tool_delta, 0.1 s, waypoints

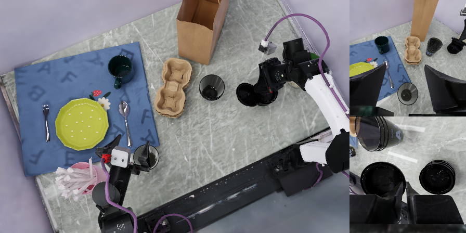R 274 1162 354, -60 79 14, 73 47 50, 8. L -127 998 146, 22 13 97, 97 -8 -21, 83. Camera 1309, -1 98 21, 100 1 0

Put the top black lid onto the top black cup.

R517461513525503510497 L491523531484510502499
